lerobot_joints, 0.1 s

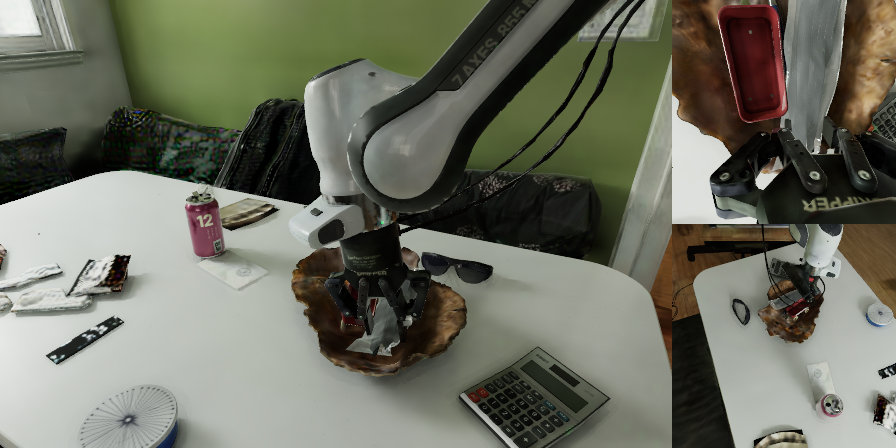R joints 16 38 8 -103 -8 131 -94, 555 226 51, -16 -11 -98, -83 -52 19, 42. Camera 250 567 430, 70 -58 -43, -64 -76 -1
{"j1.pos": 16.0, "j2.pos": 37.9, "j3.pos": 7.7, "j4.pos": -102.8, "j5.pos": -8.3, "j6.pos": 131.1, "j7.pos": -94.3, "grip.pos": 47}

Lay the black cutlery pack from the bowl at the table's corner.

{"j1.pos": 14.0, "j2.pos": 30.6, "j3.pos": 8.4, "j4.pos": -107.4, "j5.pos": -7.1, "j6.pos": 127.6, "j7.pos": -96.3, "grip.pos": 2}
